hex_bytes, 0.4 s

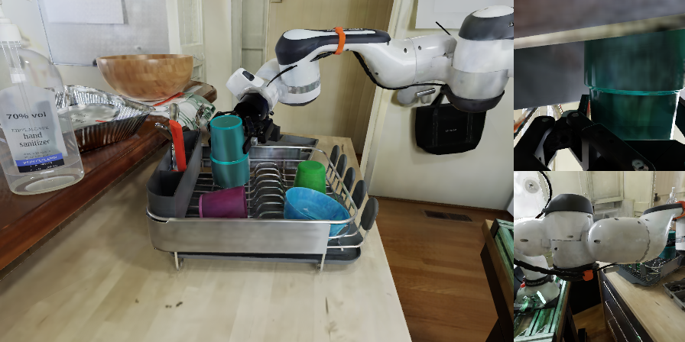R -55 246 608, -35 36 -86, 92 -1 -38, 74. Camera 401, 2 44 90, 100 -3 0

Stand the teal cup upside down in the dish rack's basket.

86F8048268008008006FE
